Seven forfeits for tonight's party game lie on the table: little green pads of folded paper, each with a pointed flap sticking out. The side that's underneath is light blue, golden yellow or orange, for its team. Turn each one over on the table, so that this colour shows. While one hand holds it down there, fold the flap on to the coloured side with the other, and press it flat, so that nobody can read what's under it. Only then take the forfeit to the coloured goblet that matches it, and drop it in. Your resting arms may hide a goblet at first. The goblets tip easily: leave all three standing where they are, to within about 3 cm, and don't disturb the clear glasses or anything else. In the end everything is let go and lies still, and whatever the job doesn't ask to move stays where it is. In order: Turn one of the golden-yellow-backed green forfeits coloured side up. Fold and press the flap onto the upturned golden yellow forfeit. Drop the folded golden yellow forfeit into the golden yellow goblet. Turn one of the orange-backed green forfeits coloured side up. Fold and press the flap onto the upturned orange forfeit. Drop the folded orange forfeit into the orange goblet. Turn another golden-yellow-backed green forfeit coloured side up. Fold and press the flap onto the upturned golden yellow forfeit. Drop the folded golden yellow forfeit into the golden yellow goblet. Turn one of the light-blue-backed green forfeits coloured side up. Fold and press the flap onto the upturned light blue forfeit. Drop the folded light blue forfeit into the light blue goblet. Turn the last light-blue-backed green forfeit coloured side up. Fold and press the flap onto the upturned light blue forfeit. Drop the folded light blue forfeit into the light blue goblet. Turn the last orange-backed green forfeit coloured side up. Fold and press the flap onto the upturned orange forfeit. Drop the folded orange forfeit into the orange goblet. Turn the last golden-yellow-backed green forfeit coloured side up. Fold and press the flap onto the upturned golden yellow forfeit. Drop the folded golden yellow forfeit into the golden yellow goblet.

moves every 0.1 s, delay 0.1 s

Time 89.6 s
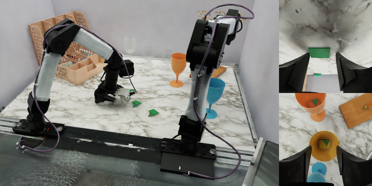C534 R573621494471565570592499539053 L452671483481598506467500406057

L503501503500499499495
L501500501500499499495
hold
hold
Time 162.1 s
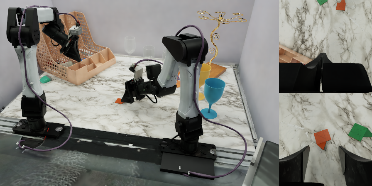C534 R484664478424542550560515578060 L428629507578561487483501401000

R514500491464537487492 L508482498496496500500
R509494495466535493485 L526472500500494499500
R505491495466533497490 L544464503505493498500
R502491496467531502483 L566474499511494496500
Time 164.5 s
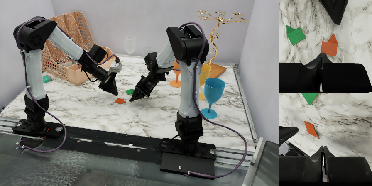C534 R490667475445579525574561470000 L474663485580559488484502401000

L502498503
L501499501
hold
hold
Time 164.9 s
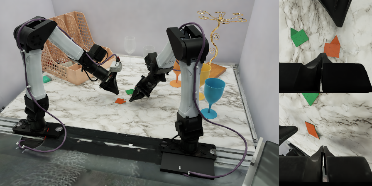C534 R490667475444579526573561470000 L474662486581558489484504401000

hold
R500505500499500500500 L503505499498500501500
R501510501497500499500 L505510498497501503500
R501514501496500499500 L506515498496501503500
R502516502495500498500 L505514500497501503500
R501514504496500499500 L502512501497500503500
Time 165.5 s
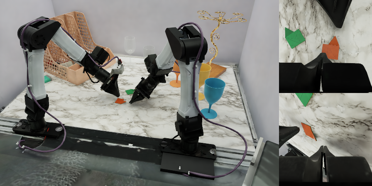C534 R490670474445580523574560468000 L475666485579560487483501401000

R499511507497500499500 L502509503
R497508509 L501506503498500501500
R497510508 L499506502
R496510507500499496500 L497506500498500502500
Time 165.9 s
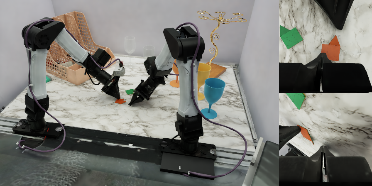C534 R489672475443580520572560466000 L476669485578561485483498401000

R494510506500498496500 L495506499
R493509508501498495500 L494505499
R491509507501497495500 L494504499499499501500
R490507505502497495500 L494504499
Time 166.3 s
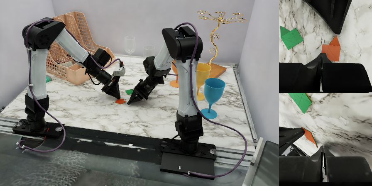C534 R487672476441578519571562467000 L476669485578561485483498402000

R490504505503496495500 L495504499
R491500505504497495500 L495504499
R491495506505497496500 L495504498
R490493507506497497500 L495504498
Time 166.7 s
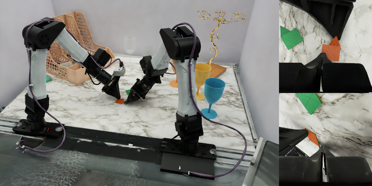C534 R484672477441579519573562470000 L476669485578561485483498402000

R489489508506497498500 L496504497
R491490509506497498500 L496504497
R493490510506498498500 L496504497
R496492509505499498500 L496504497
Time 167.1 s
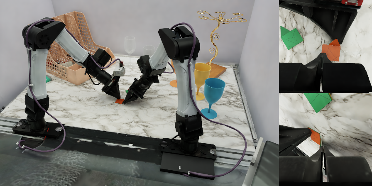C534 R481671477441578519573562472000 L476669485578561485483498402000

R497493508504499498500 L496504497
R497493508504499498500 L496504497
R497493508504499498500 L496504497
R494494508504498498500 L496504497
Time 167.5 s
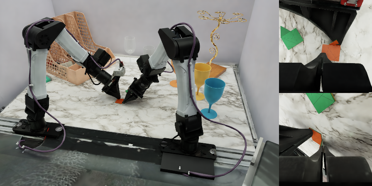C534 R481671478441578520574562473000 L476669485578561485483498402000

R491496507503497499500 L496504497
R493498504 L496504497
R494504501 L496504497
R496510498 L496504497
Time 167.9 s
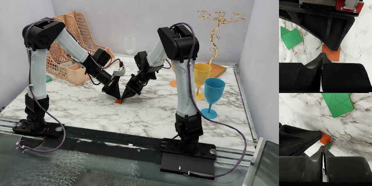C534 R478668480441577522574563478000 L476669485578561485483498402000

R496512497497499498500 L496504497
R497513499497499498500 L496504497
R497513501497499498500 L496504497
R499512500497500498500 L496504497
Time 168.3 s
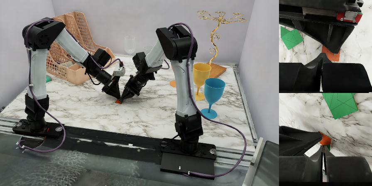C534 R477670480441578521575562478000 L476669485578561485483498402000

R501511498497500498500 L496504497
R501509497 L496504497
R501507497 L496504497
R502508497 L496504497
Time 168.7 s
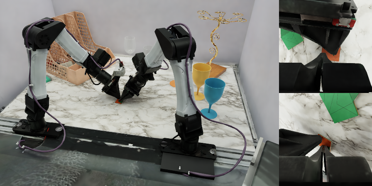C534 R477671481441578520575562478000 L476669485578560485483498402000

R502507497 L496504497
R502507497 L496504497
R501507497 L496504497
R501507497 L496504497
R502507497 L496504497
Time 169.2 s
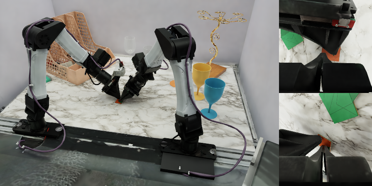C534 R477671481442579520575562478000 L476669485578560485483498402000

R502506497 L496504497
R502506497 L496504497
R504501494 L494498498500499501500
R506496492499501498500 L492492498501499500500
R511490492498503493500 L479489498501497500500
R517485490497506487500 L467486497501496500500
R522483492499510473514 L448483488499499501500
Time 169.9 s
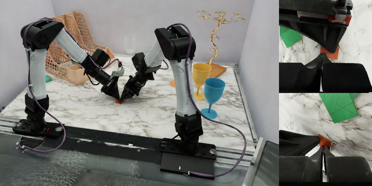C534 R477671480443580519576560477000 L474669484578561487484498401000

R524481496503514462506 L437480479499505501500
R517478502507513458517 L430475471498510499500
R513476503510511458509 L426472464497513498500
R511480504510509463529 L432473466497513497500
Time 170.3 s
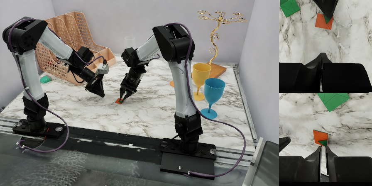C534 R479668479472593524590534474012 L454664483577563490488499401000

R511489504508508467520 L439474468496513496500
R510500502505507473527 L454476476497510496500
R509503501504506477515 L464474486499508495500
R505500502504505485516 L477476495501504494500
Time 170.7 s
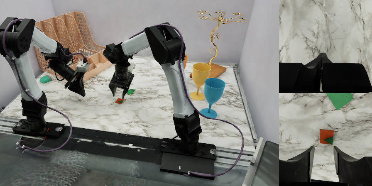C534 R476665480499595533596510475045 L434660479575564486484497401000

R500497504504503491507 L485479501501501494500
R501495504503503495505 L495483500500500494500
R503495504503504497500 L501485499499501495500
R505494503502504498500 L504486498499501495500
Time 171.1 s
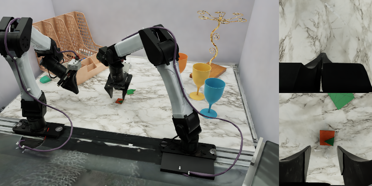C534 R475666480507594534597502475056 L427657480576564487483500401000

R505494503502504499500 L505487498499501495500
R504494503502503499500 L505487499499501495500
R504494503502503499500 L505487499499501495500
R504494503502503499500 L505488499499500495500
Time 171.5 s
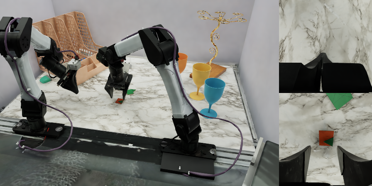C534 R475666480508594534597501474056 L427656480576563487482500402000

R503495503 L503492498498500497500
R502496502 L502496498
R501496501 L501498499
R500497501
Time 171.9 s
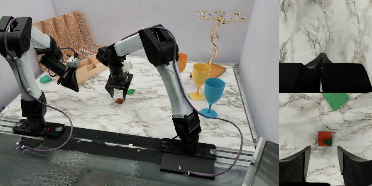C534 R476665480510593535596500472056 L428654479578560486482499402000

R500497501
R500497501
R500497501
R500497501
R499497501
R499497500
R499497500
R499497500
R500497501
R499498500
R499498500
hold
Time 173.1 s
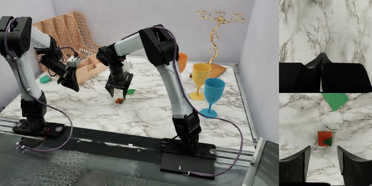C534 R476665480510593535596500471056 L428654479578560485482499402000

hold
hold
hold
R501506501
R501511501498501499500
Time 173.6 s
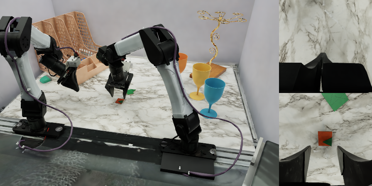C534 R476664481510593535596500471056 L429654479579560486482500402000

R501515501498501498500
R500516500497501498500
R500519499497501498500
R501522499496501497500
R502526498495501496500
R502528498495501496500
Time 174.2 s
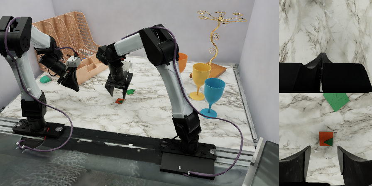C534 R476664481510593536596501471056 L429654480579560486482500402000

R502526497495501496500
R502523497496501497500
R502520498496501497494
R502519498497501497494
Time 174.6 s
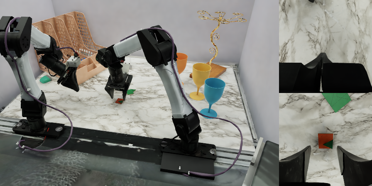C534 R476667481512593534596499471056 L428654480578560486482500402000

R502518498497501498490
R502518497497501497494
R502518497497501497500
R502518497497501497500
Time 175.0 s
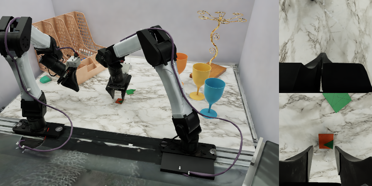C534 R475667481512593534596499471045 L428654480578561486482500402000

R503517498497501498500
R502510499
R500503500500500500483
R500501500500500500483
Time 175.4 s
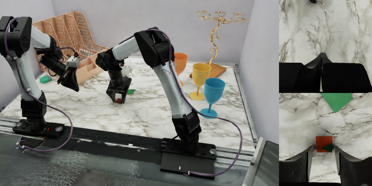C534 R476671480514594531596495471043 L428654480578561486482500402000

R500501500500500500487
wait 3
R500501500500500500506
R501501499
hold
hold
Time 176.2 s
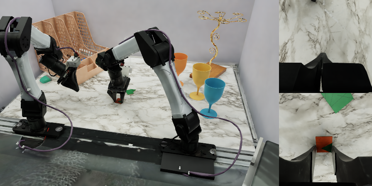C534 R476671481514594532595496471033 L428654479578561486482500402000

R501501499
R502501498
R502501498
R502501498
R502501498
R508490493496499497500
R514479487494499494500
R519458488493499494500
R520437491494498494500
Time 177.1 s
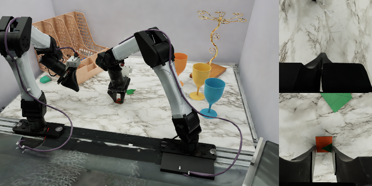C534 R476671480514594531595495471033 L428654479578561486482500402000

R521415503499498497500
R524401511504497499500
R533399517508496500500
R541403520510495498500
